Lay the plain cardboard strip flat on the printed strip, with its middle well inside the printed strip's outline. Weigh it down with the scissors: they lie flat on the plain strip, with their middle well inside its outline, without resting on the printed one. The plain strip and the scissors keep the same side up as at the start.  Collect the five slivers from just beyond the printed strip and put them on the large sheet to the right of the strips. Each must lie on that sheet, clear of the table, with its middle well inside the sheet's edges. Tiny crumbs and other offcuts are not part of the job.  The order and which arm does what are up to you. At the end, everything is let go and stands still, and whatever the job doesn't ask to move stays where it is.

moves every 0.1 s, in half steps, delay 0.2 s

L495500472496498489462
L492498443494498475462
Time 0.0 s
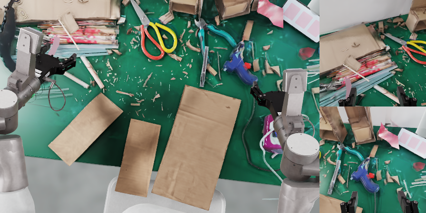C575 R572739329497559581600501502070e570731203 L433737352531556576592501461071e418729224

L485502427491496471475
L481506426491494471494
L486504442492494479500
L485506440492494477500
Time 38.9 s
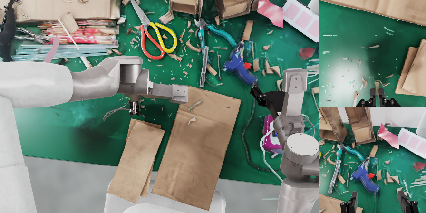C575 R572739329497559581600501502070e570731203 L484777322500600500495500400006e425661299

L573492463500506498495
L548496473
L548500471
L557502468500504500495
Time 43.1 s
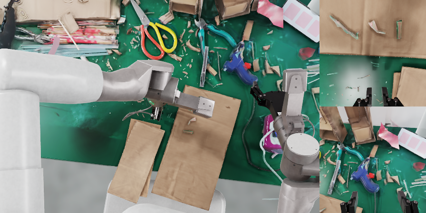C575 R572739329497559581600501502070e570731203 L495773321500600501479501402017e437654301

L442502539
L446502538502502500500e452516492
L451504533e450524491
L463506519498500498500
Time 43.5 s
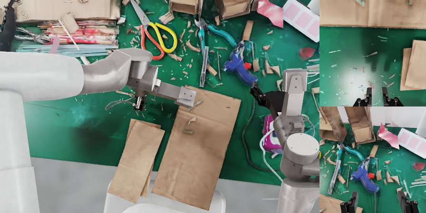C575 R572739329497559581600501502070e570731203 L483774328499600501475501403017e429654300

L472504515
L480504512
L482502511e479520496
L486504511500502500500e477522494
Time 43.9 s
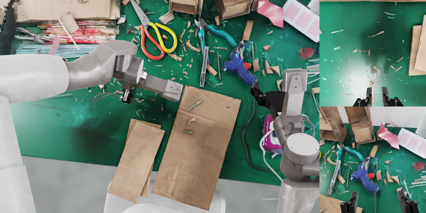C575 R572739329497559581600501502070e570731203 L477775332500600500475500403017e423656299

L489506506
L490506504498502498500
L489504506
L487504506500502500500
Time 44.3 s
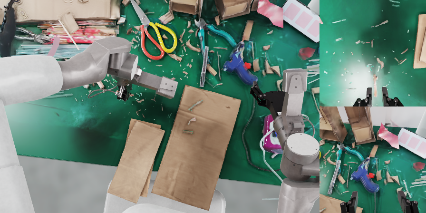C575 R572739329497559581600501502070e570731203 L475775334500600500473500404017e420658298

L487504506e485516495
L492504503e487516496
L500504498
L502502498
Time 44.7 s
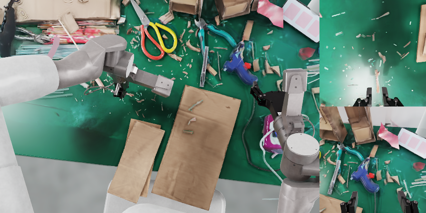C575 R572739329497559581600501502070e570731203 L472776335500600500472500404017e418659298

hold
hold
L502502498
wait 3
L502510498500502500500
L503520495
L503522495500504500500
L501520496
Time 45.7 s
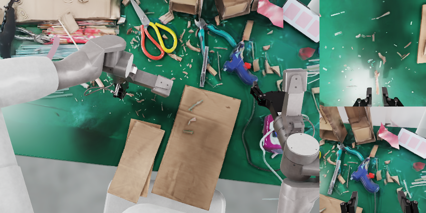C575 R572739329497559581600501502070e570731203 L472778335500600500472500404017e418661298

L500518498
L500516498
L500514500e498520498
L500512500e495520497
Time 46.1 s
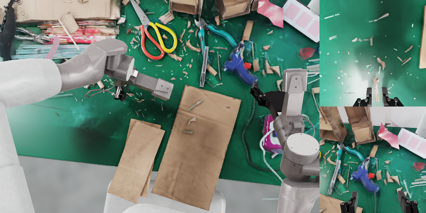C575 R572739329497559581600501502070e570731203 L472781334500600500471500404017e419664298

L501510496500500500493
L502508498500500500493
L500508498500500500485
L500506498500500500489
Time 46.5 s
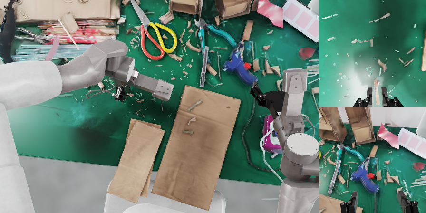C575 R572739329497559581600501502070e570731203 L472782334500600500471500404011e419665298

L500504498500502500494
L500504498500502500494
L500504498500500500494
L500504498
L500504498
L500504498
L500504498
L500504498
L500504498
L500504498
L500504498
L500504498
L500504498
L500504498
L500504498
L500504498
L500494498
L500484498
L521476482500498500494
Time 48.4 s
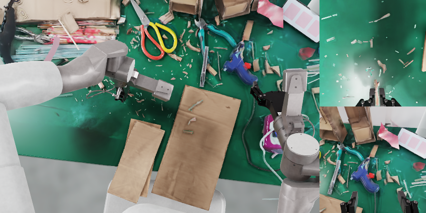C575 R572739329497559581600501502070e570731203 L472782334500600500471500404007e419665298

L543472466500494500494
L549476465500496498494
L551484465500498500494
L556488460502496500494
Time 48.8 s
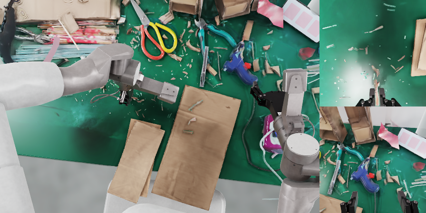C575 R572739329497559581600501502070e570731203 L478778329500600499474499403007e419665298

L564490450e519524505
L544496462
L546498461498498498494
L551498457
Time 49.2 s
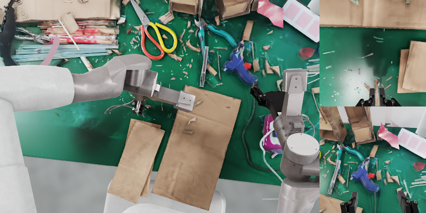C575 R572739329497559581600501502070e570731203 L488776321500600500476500403007e423667299

L564496448500498498494
L544498462
L544500462
L550502459500498500494e539518503
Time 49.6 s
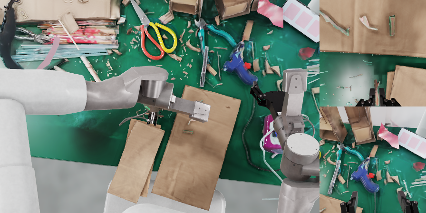C575 R572739329497559581600501502070e570731203 L497775314500600500479500402007e428671299

L564502446498498498494e547522504
L542502464
L537504469500498500494
L536506471
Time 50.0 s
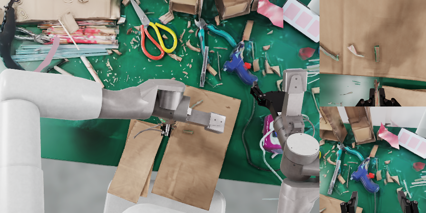C575 R572739329497559581600501502070e570731203 L507776306500600500481500402007e435675300

L541506466498498498494e539506501
L530506476e535492504
L523502490
L517504491502500502494
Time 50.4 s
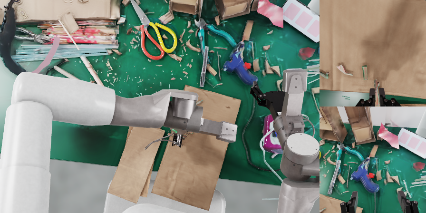C575 R572739329497559581600501502070e570731203 L513777300500600499484499401007e440678300

L512508490
L512510490502498500494
L508510490e519486503
L508510490e523482502
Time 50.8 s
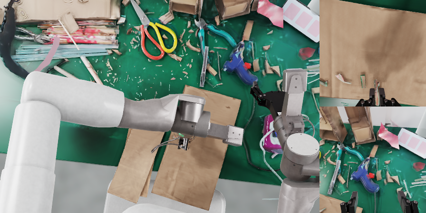C575 R572739329497559581600501502070e570731203 L517778298500600500485500401007e444678300

L508506501502500500494
L506504501
L504502499500500500514
L504500497500500500512e511486502
